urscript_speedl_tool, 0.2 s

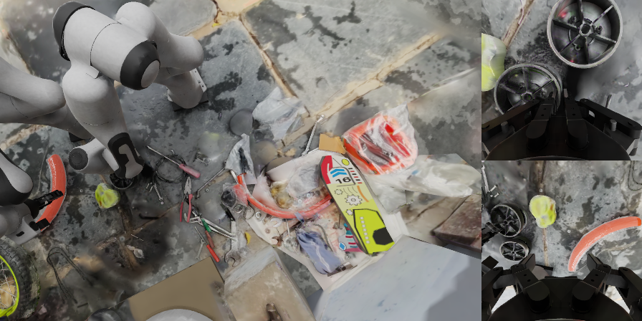R -694 906 -70, -12 97 19, -85 0 -52, 85. L -504 1093 67, 0 100 0, 36 0 93, 9. Camera 1170, 0 100 8, 100 0 0

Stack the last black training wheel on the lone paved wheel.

speedl(in_tool([0.000, 0.000, 0.000, 0.00, 0.00, 0.00]), a=5) # right
rq_move(0) # right
speedl(in_tool([-0.001, 0.004, 0.012, 0.00, 0.00, 0.00]), a=5) # left
rq_move(255) # left
